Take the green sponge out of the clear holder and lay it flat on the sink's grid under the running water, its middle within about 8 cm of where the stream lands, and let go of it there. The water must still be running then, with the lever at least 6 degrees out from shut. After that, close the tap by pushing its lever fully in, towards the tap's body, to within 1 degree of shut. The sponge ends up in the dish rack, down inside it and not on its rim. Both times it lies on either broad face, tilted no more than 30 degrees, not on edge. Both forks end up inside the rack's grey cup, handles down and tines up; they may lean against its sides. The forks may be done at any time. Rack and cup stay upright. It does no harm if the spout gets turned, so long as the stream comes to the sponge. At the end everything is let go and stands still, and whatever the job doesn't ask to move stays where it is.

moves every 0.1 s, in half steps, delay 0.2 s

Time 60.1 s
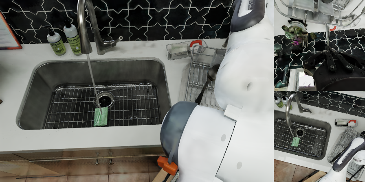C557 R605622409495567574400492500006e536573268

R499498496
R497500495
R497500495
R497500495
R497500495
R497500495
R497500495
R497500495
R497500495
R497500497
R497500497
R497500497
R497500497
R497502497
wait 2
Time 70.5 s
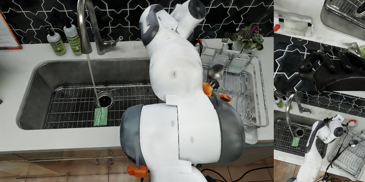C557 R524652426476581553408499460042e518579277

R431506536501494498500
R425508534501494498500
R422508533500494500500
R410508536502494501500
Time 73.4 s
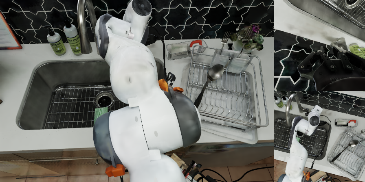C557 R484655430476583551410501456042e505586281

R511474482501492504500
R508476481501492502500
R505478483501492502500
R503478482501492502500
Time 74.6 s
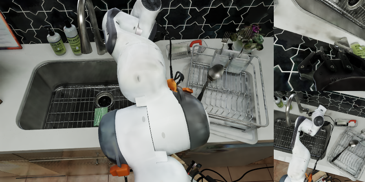C557 R490651430476583551411501455042e508584280

R492492485
R495496490
R497500495
hold
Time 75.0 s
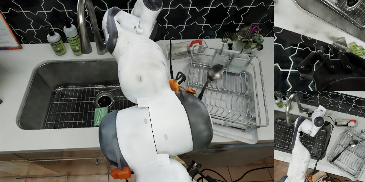C557 R489650428473582551412500453042e509583279

hold
R499502504
R501500504
R501500504
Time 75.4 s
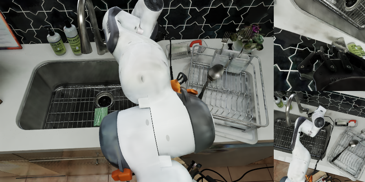C557 R489650428473582550412500453042e509582278

R501500504
R501500504
R501500504
R501500504
R501500504
R501500504
R501500504
R501500504
R501500504
R501500504
R505482489500502500540
R510462472500502500540
R506468443494506498540
R501480413488508497534
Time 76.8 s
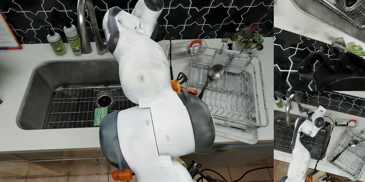C557 R489649428473582551412500453054e509581277

R495496396485510496524
R484524391483510495514
R479544392481512494505
R478558396481514494500
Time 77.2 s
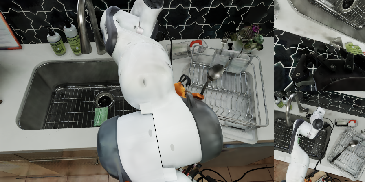C557 R488646419474584548411499455088e509577272

R486550419485512496500
R486552427487512494500
R487556430487512494500
R481564428487514494500
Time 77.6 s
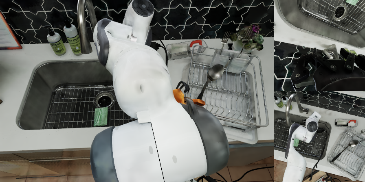C557 R483655408477588541409496459088e508573266

R484552439491512495500
R484554441491512495500
R484556439489512495500
R481564436490514493500
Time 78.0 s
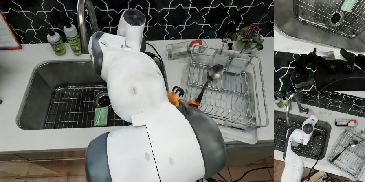C557 R479664401480591537407494463088e506573265

R487550446492512493500
R484554447492512493500
R482560447492512493500
R481568444490512493500
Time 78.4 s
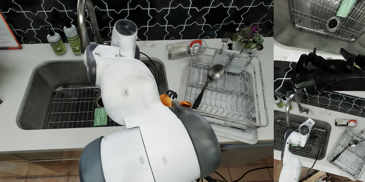C557 R475673394483593532406493468088e504573264

R486558454493510494500
R486562456493512494500
R484566456492512493500
R479574450490514493500
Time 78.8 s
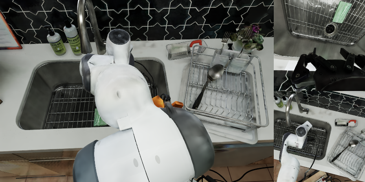C557 R471681387484595527404492472088e502574263

R482562461494512492500
R480564461494512492500
R477568456492512491500
R475574451490512493500
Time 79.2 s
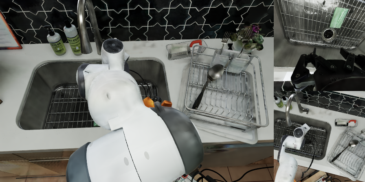C557 R467691380487597522403492477088e499575264

R480560461492510491500
R478562460492510491500
R477564458492512491500
R472572452490512491500
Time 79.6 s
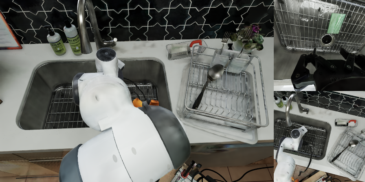C557 R462700374490598517402493481088e495578265

R478560460492510491500
R476562460492512491500
R472564459490512491500
R469568456488514490500
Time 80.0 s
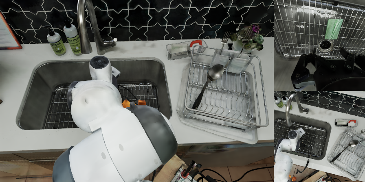C557 R458710368493599512401494486088e490581266

R473558463490512493500
R475552470490510493500
R478544475492510493500
R480538477492510493500
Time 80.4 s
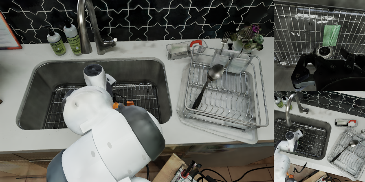C557 R453719362496600507401496490088e486584267

R481534478492508493500
R483528480491508495500
R486524483491508495500
R487520486493508496500
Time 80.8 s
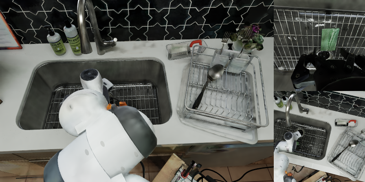C557 R450724359498600505400498493088e484587268

R489518486493506496500
R487518486493506496500
R488518484493506496500
R489514486495506496500
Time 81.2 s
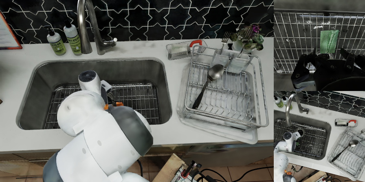C557 R449726357498600503400499494088e482589269

R493510490495506496500
R496506493495506496500
R497504495497506497500
R497502495497504497500
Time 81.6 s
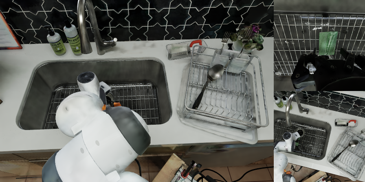C557 R448728356499600502400499495088e481590269

R498502493497504497500
R499502496
hold
hold
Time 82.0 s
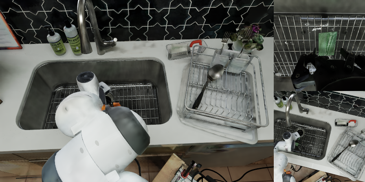C557 R448728356499600500400499496088e481590269

R504500501
R504500501
hold
hold
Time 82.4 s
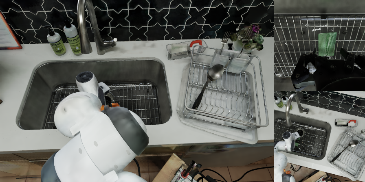C557 R448728356500600500400500497088e481590269

hold
R498518499
R496534501
R493546502500496500500
R489548503
R486540506
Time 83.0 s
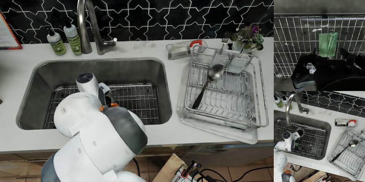C557 R448731355502600499400501497088e480592270

R487534509
R488526511505498506500
R490524512504500507500
R490524512504500507500
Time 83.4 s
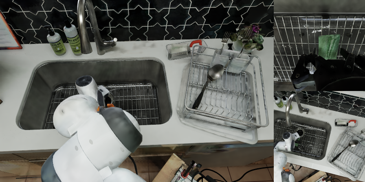C557 R448737354503600498400503495088e478596271

R490524512504500507500
R490522512504500507500
R490516512504500507500
R491510510504500507500
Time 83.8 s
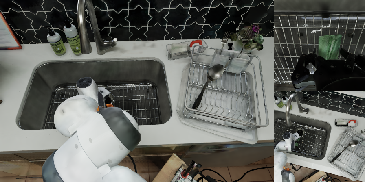C557 R448739355503600498400503495088e477597272

R491506510504498507500
R489504509504498507500
R489504509504498507500
R491504510504498507500
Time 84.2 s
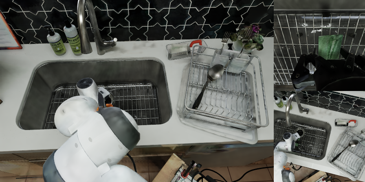C557 R448740355503600498400503496088e477598273

R494504507502498507500
R499502504
hold
hold
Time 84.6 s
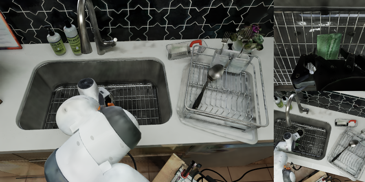C557 R447741356500600500400500495088e477598274

hold
R499500496
hold
hold
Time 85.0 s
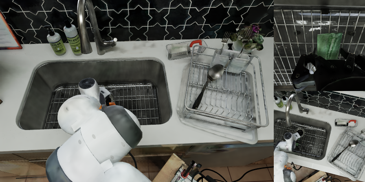C557 R446741356500600500400500495088e478598274

hold
hold
R501498498501500498460
R501498498501500498460
R501498498501500498460
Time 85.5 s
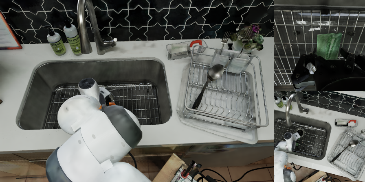C557 R446741356500600500400500495081e478598274

R501498498501500498460
R501500498501500498460
R502500499501502498460
R502500499500502500460
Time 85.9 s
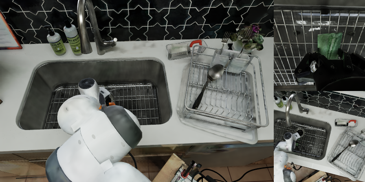C557 R446741356500600500400500495066e478598274

hold
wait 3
R505474497
R507448498
R526412497500510500490
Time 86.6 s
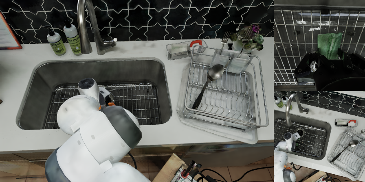C557 R446740356500600500400500495066e478597273

R545382494498516499490
R570360487496526499490
R587350480494530498490
R599348475493534496490
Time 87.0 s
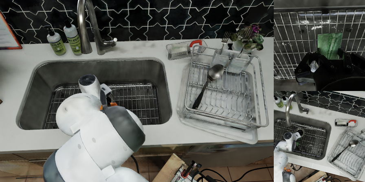C557 R451729359500600502400500503066e481591270

R602350471493536496490
R598352470493538496490
R596354472493538496490
R590352476493540496490
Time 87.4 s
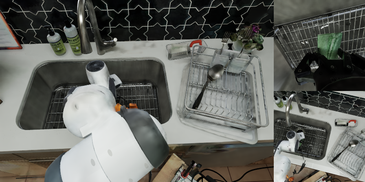C557 R466708359502600502402501522066e491578262

R587350480493540496490
R589352482493542494490
R590354483493544494490
R599360481496544493490
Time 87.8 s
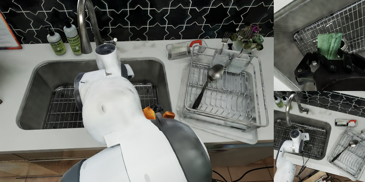C557 R479688358503600499409503542066e503569255

R608364481496544493490
R619374478498544493490
R628382475497544495490
R620400475499538496490
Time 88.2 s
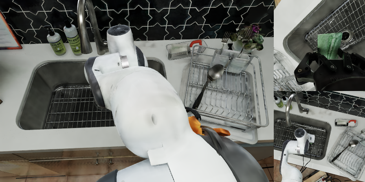C557 R495670357505600497422506562066e515564248

R610416474499534496490
R599428475499528496490
R576446476499522496490
R576452476499520496490
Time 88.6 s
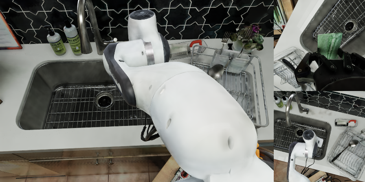C557 R511658355505600497435505576066e526561242

R580452475499522496490
R591450474499524496490
R580454477499520496490
R584454475499520498490
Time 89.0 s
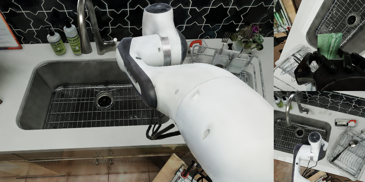C557 R521653353505600497443505582066e532560238

R587454473499522498490
R598452472499524496490
R582458476499520496490
R584458477499520496490
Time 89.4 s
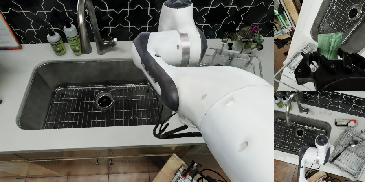C557 R532649350504600497453505588066e537560234

R588458478499522496490
R598458477499524496490
R585460479499520496490
R589460480499522496490
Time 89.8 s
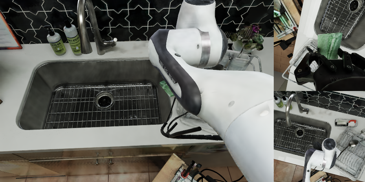C557 R543646348503600498462503593066e540561231

R595462482499524496490
R605462483499528496490
R590464485497522495490
R592470485497524495490
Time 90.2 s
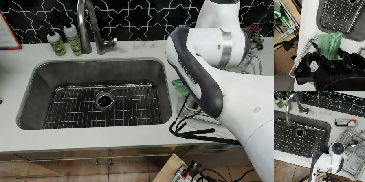C557 R555644346502600499473502596066e543561228

R594476486497526495490
R604480487497528495490
R588482490497524495490
R590492497497526495490
